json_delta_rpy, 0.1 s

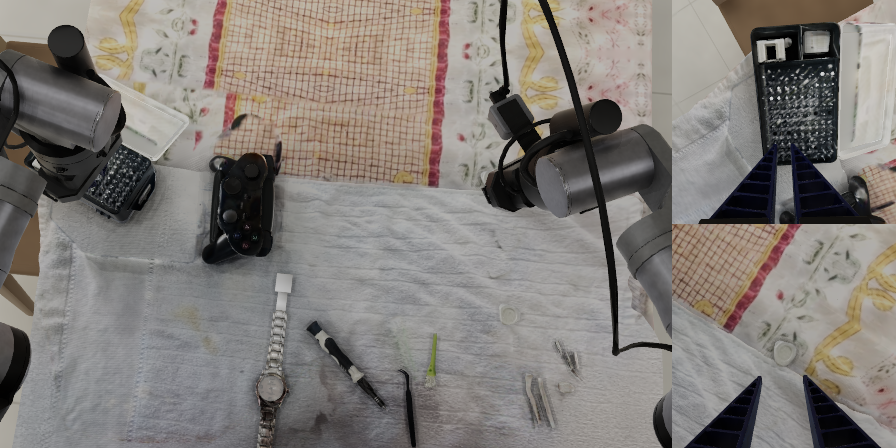R 545 -203 59, 33 22 -92, 56 -83 0, 43. L 485 347 86, 8 17 -98, 90 -43 0, 15. Camera 147 -8 1104, 29 3 -96, 10 -100 0

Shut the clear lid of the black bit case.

{"right": {"grip": 0.42}, "left": {"position": {"x": 3.1, "y": -2.4, "z": 0.1}, "rotation": {"roll": 0.9, "pitch": -0.2, "yaw": -3.6}, "grip": 0.21}}
